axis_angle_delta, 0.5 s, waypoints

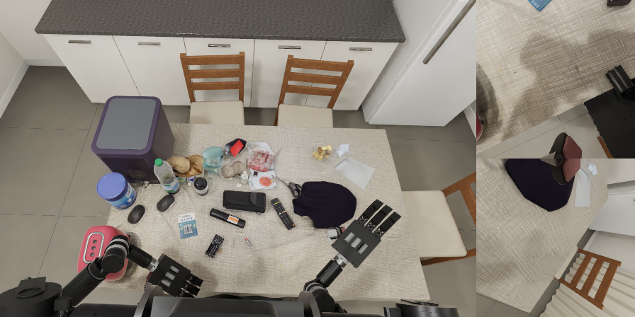R 358 -476 277, 94 2 -33, 2 -100 0, 117, tips -37 84 167, 69 210 227, 65 238 202, 64 257 170. L 132 287 110, -79 17 -59, -36 65 67, 110, tips -32 -93 163, 40 -208 205, 35 -233 180, 32 -253 150. Camera 79 -17 1371, 47 1 -88, 3 -100 0

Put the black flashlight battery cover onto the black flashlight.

right index: -0.1 0.0 0.0; middle: 0.0 0.0 0.0; ring: -0.1 0.0 0.0
left position: -2.5 0.7 -0.4; rotation: 0.02 0.01 1.00 16.3; gripper: 11.0; thumb: -0.1 0.0 0.0; index: 0.0 0.1 0.0; middle: 0.0 0.1 -0.1; ring: 0.0 -0.1 0.0
